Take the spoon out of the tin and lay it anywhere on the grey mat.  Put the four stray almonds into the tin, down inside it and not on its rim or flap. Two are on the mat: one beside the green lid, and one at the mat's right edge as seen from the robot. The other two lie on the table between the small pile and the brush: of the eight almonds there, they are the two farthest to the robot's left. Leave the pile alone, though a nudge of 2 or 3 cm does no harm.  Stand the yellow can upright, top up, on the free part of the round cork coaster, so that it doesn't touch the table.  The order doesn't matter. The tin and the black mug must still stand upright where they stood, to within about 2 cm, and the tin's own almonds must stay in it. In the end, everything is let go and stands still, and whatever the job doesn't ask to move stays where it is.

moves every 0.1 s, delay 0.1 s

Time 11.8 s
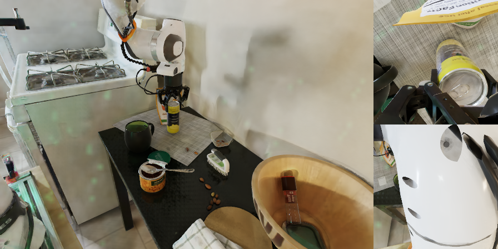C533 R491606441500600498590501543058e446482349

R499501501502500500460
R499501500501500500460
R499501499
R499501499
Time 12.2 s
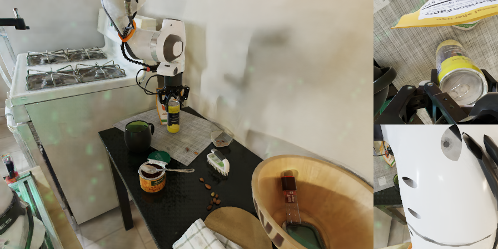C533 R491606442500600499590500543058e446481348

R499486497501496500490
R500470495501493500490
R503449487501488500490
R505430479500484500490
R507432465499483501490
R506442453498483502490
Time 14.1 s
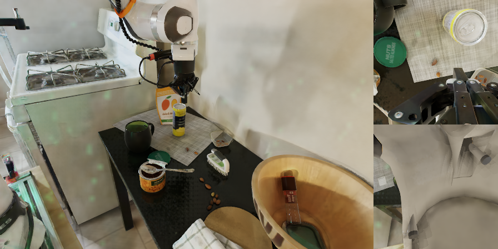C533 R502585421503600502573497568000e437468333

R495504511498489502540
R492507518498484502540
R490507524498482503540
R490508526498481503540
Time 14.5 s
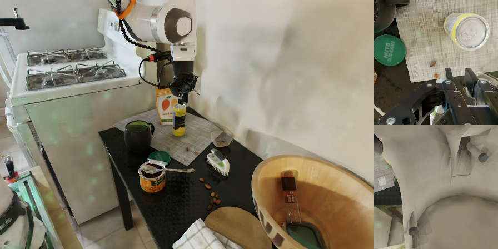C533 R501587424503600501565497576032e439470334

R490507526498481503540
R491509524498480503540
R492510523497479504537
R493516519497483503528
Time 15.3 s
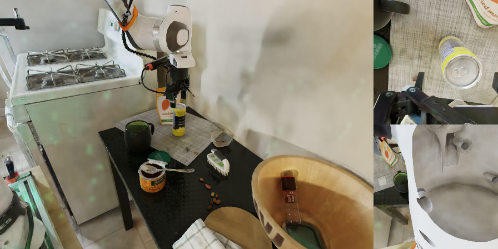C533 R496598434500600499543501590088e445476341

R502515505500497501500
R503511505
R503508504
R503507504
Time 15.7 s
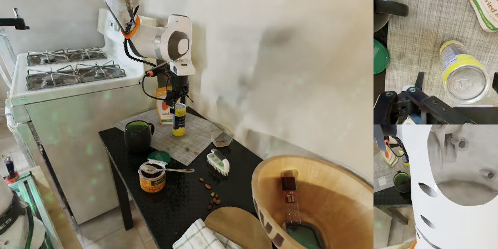C533 R496603434499600499542501591088e447479343

R503508504
R502509504
R502509504
R502508504
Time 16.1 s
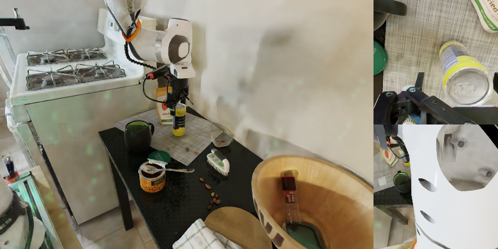C533 R496605434499600499542501591088e448480344

R502505503
R502502503
R502499503500499500460
R502498503500499500460
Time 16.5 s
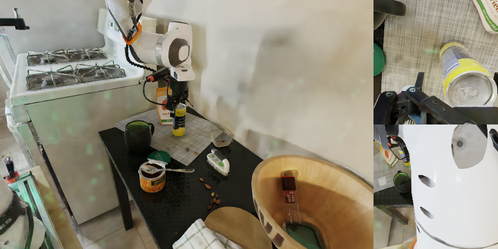C533 R496607434499600499541501591085e449481344

R502498503499499500460
R502499503499499500460
R501500501499499500460
R500501499499499501460
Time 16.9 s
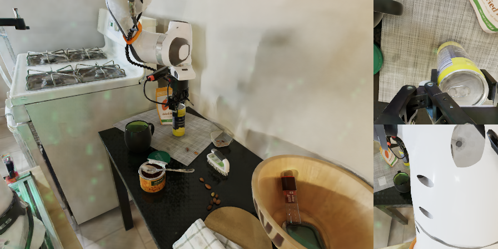C533 R497606435500600500541500591058e449481344

R500501499499499501460
R500501499499500501460
hold
hold
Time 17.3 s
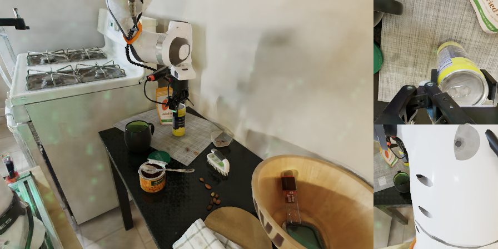C533 R497606435500600499541501591058e449481345

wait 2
R499501498
R499501498
R500485497500499500490
R501468495500498500490
R504448487500496500490
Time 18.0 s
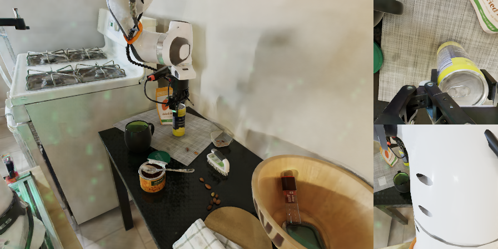C533 R497606435499600498540502592058e448480344

R507428481501495500490
R509429471501495499490
R509439462501495499490
R507454455501495499490
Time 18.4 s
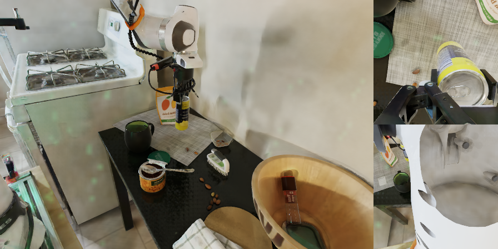C533 R502591429498600498535502594058e445475339

R505471450501496499490
R505481448501496499490
R505486447501496499490
R502487462502497498490
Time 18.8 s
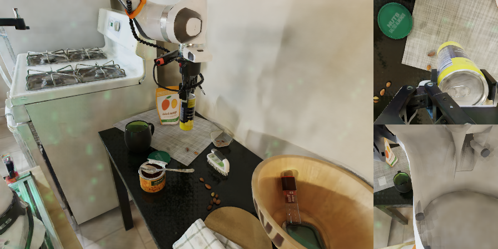C533 R506587415497600497531504595058e441470333

R503487463502498497490
R506487462503497497490
R509487457503497496490
R507487466503498496490
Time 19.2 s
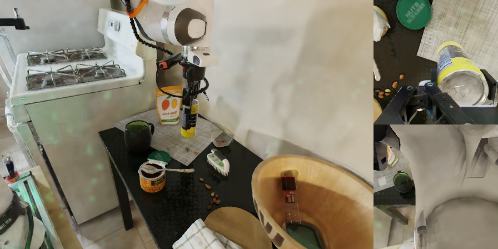C533 R509587404495600496528505596058e439468328

R508487464503498496490
R508487463504498496490
R510487458504497496490
R508487466503498495490
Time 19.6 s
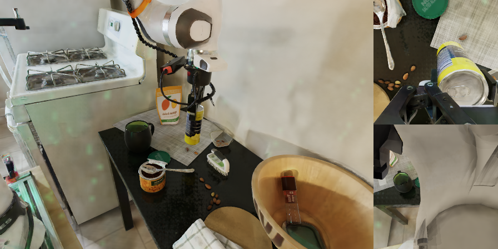C533 R513587394495600497525504597058e437466325

R509487464503498495490
R509487463503497495490
R510488458503497496490
R508488467503498496490
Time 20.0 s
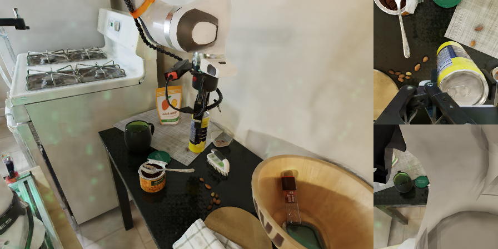C533 R516586382495600497522504597058e435464322

R509488465503498495490
R509488464503498495490
R511489459503497495490
R508488468502498495490
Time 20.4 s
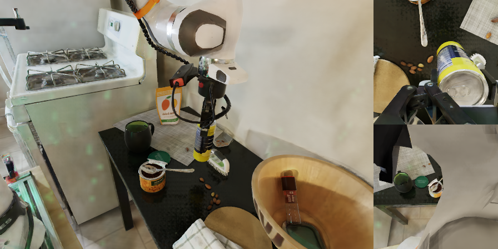C533 R520586371495600497520504598058e433463319

R509488466502498495490
R509488465502498495490
R511489459502497495490
R508489468503498495490
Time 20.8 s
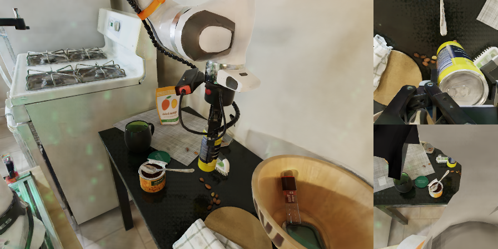C533 R524586361495600497517504598058e433463317

R509489466503498495490
R510489465502498495490
R512489460502497495490
R509489469502498495490
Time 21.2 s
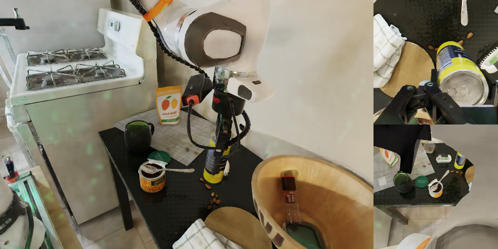C533 R527586349495600497515503599058e432462315

R510494468502498495490
R510498467502497495490
R512501463502497495490
R511513468502498495490
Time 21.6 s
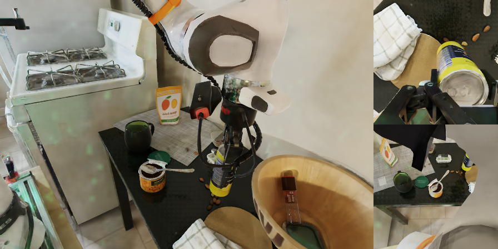C533 R531587339495600498512503599058e434462313

R509521476502499496490
R507526485502499496490
R505519494502500496490
R505516498501500496490
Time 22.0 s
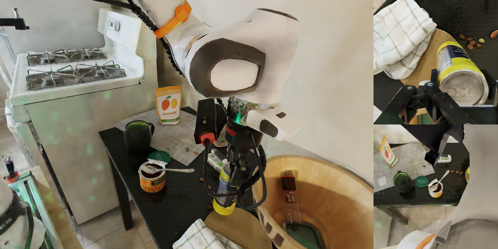C533 R532595331495600498511502599058e437464312

R505512499501500496490
R505509499501500495490
R505508499501500495490
R504506498501500495490
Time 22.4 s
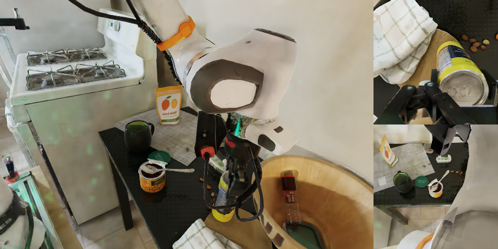C533 R532600331495600498511502599058e441465312

R504503498501500495490
R504502498501500495490
R504502499501500495490
R503502499501500495490
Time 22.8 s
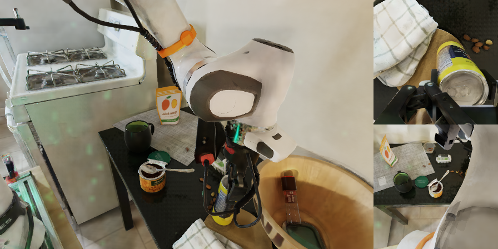C533 R533603331495600499511502599058e443466312

R503501499501500496490
R503499499500500496490
R503496499500500495490
R504494500500500495490
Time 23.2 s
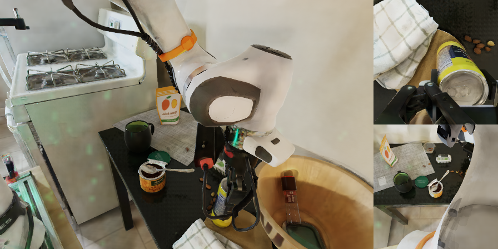C533 R532605331495600499511502599058e444467312

R504494500500500495490
R504494500500500495490
R504494500500500495490
R502494499500500496490
R498495499
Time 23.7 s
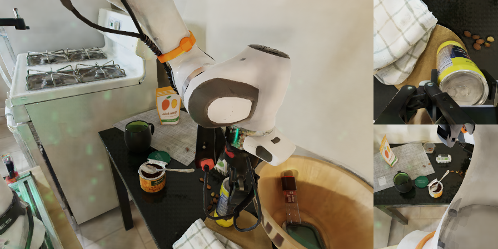C533 R534604331499600499510501599058e443466312

R496495499
R496496499
R497497500
R498499500
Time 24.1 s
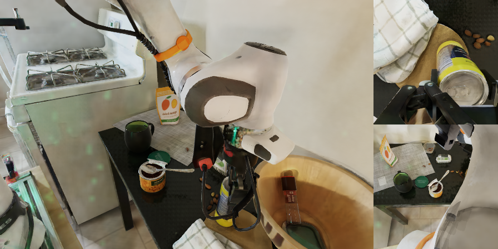C533 R534603331500600499511501599058e442466312

hold
hold
hold
hold
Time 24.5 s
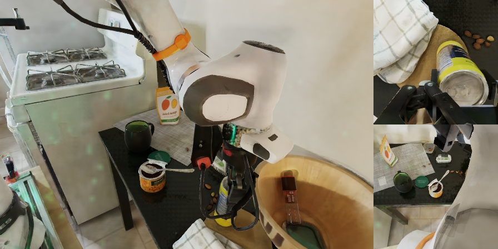C533 R533603331500600499511501599058e441466312

hold
R500503500501500501490
R500505501
R500505501
R501505501
R501505502502500501531
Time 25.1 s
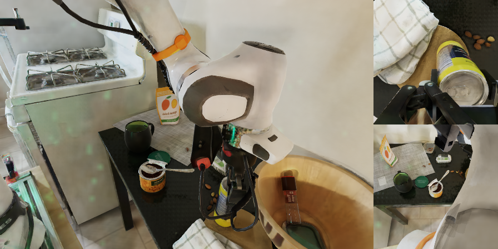C533 R533603330500600499511501599058e442466312

R502505502502500501531
R502505502502500501531
R501505503502500501522
R502489503501499501513
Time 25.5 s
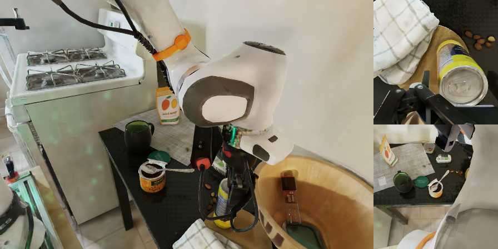C533 R533603330500600499512501599085e441465312

R502473502
R496453506
R488438511501498501500
R476449520501498501460
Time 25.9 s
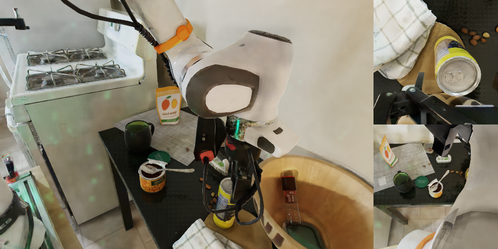C533 R534595332500600500512500599088e437464312

R466466527500497501460
R458485532500498502460
R454501533499499502468
R454508532499500502478
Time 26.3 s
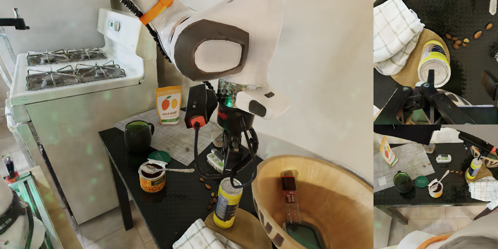C533 R527586341500600501508499600055e428461312

R455510531499501501488
R468507521
R471509520
R472512522
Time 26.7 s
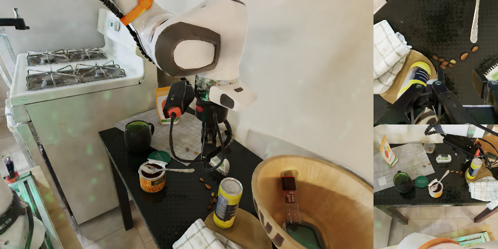C533 R516589350498600499507501600042e424460314

R468517526501501499500
R475513520
R478520518
R481527515
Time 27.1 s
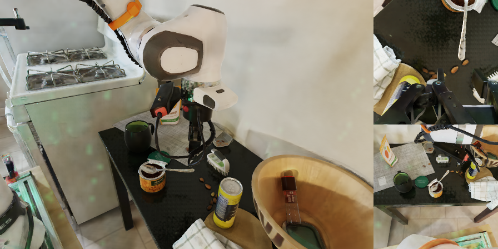C533 R509593357498600500506500600042e423460315

R480536517
R482543516
R487543513
R492539509
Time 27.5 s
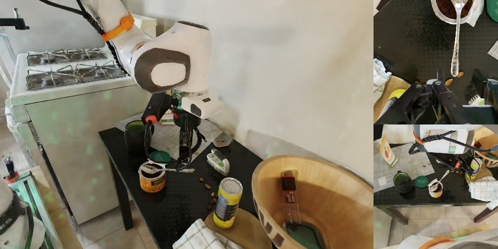C533 R503603361498600501507499600042e427461317

R495533506
R497524505
R498520503
R499517503
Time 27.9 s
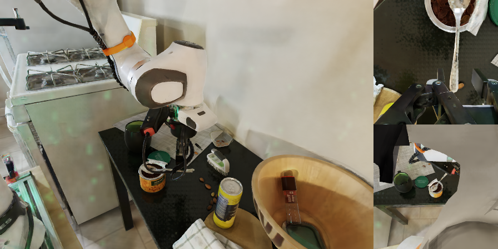C533 R502610363498600501507499600042e433463319

R499516502
R499516502
R499515501
R499515501
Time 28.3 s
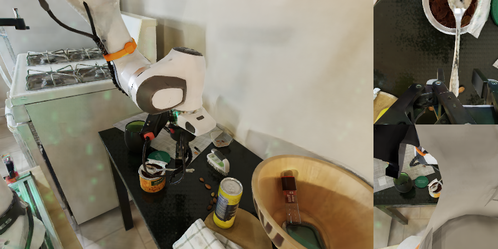C533 R502614363498600501507499600042e436464320

R500515500
R500512500
R501510500
R501507500
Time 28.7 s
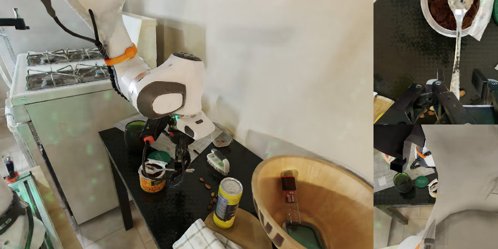C533 R502616363498600501507499600042e437465320

R501505500
R501504500
R501504500
R501504500
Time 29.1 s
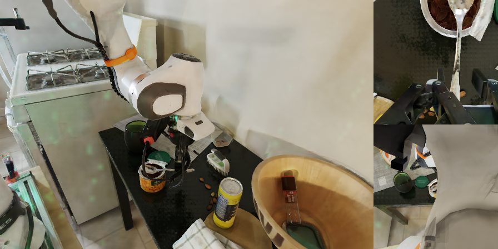C533 R502616363498600501508499600042e438465320

R500504499
R500502499
hold
hold
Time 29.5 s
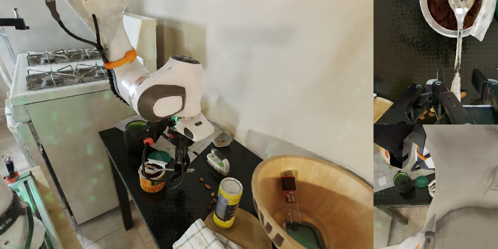C533 R502618363499600500508500600042e439466321

hold
hold
R500499500500500500460
R500499500500500500460
R500499500500500500461
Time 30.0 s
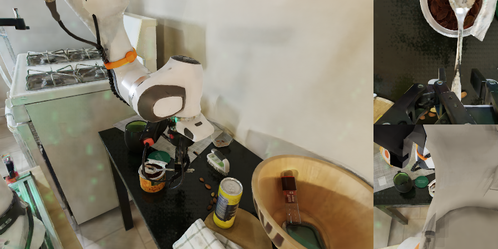C533 R502618363499600500508500600029e439466321

R500499500500500500472
R500499500500500500482
R500499500500500500491
R500499500500500500491
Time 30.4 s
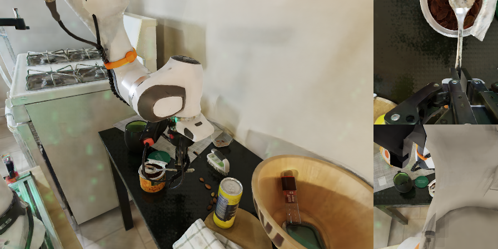C533 R502617363499600500508500600010e437465321

R500484500500500500491
R500468500
R502453511
R501443522500499502491
R501455535500499504491
R501471543500498505491
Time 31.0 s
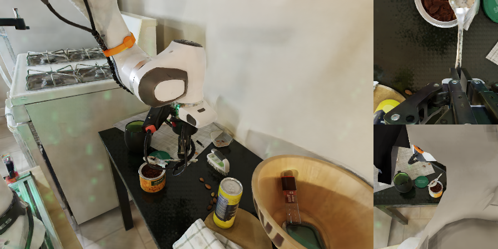C533 R505605368501600501509499600010e432463320

R501488547500499506491
R502500549500500507491
R504506551500501508491
R506508551499501508491
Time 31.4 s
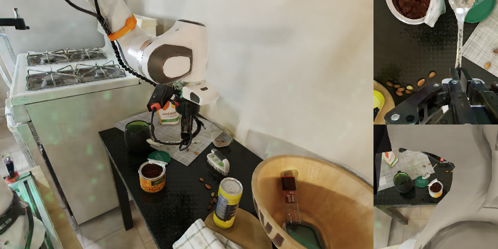C533 R506601381499600501507499600009e433464322

R508508552499501508491
R509508552499500508491
R510507551499500507491
R510510551499500507491
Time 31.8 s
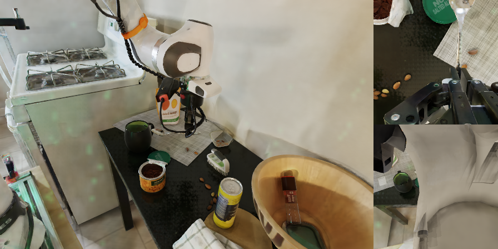C533 R508602396495600502508498600009e441468328

R510512551498500507491
R509514550498500507491
R508522547498500506491
R508530543499500506491
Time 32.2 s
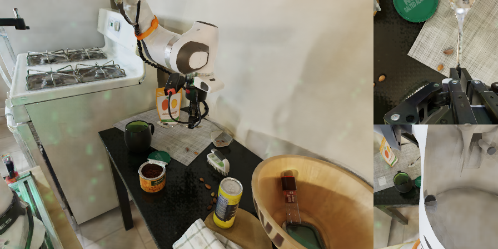C533 R510604410492600502508498600009e448475334

R506531533499500505491
R505538524498500505491
R505539516498500504491
R505537512498500503491
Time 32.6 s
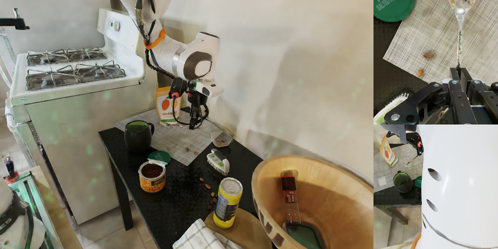C533 R511614418489599502507499600009e455483340

R505534510
R505529509
R505525509
R505520508
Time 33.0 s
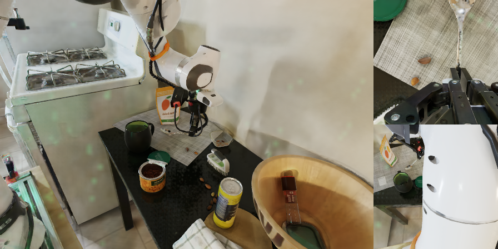C533 R511623419487599501507500600009e459488343

R505515507
R505513506
R504512505
R504512504
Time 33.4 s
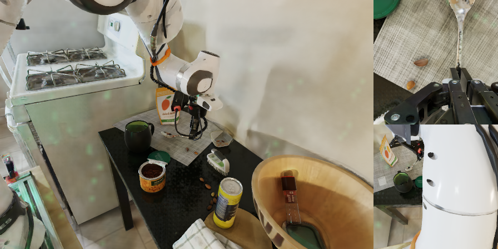C533 R511627420487599501507500600009e460491345

R503513504
R503513504
R503511504
R503508504
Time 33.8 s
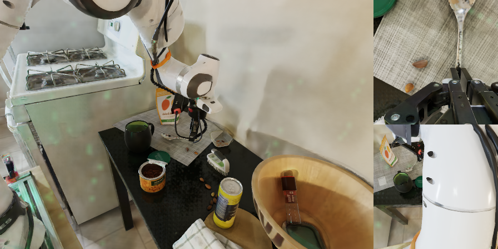C533 R511629420487599501507500600009e461492345

R504505504
R504504504
R503503503
R501503502
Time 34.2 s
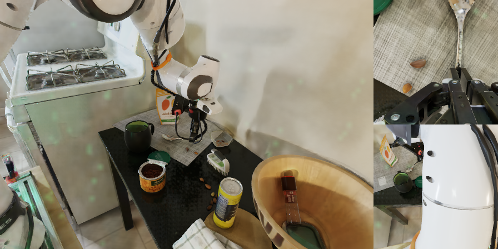C533 R512630420487599501507500600009e461493346

hold
hold
hold
hold
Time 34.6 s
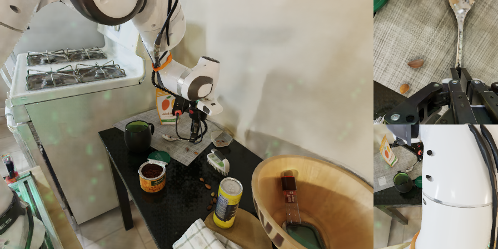C533 R512631421487599501507500600009e462494346

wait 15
R500499499500500500514
R500499499500500500512
R500499499500500500512
hold
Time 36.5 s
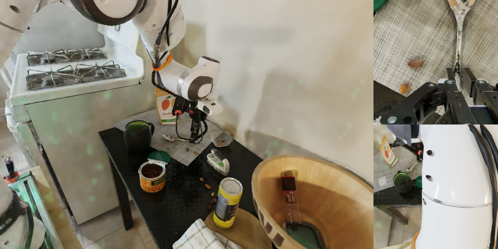C533 R512631421487599501507500600022e462494346

R500494499500508499500
R500489499499516499500
R499484499499521498500
R497482499499524498500
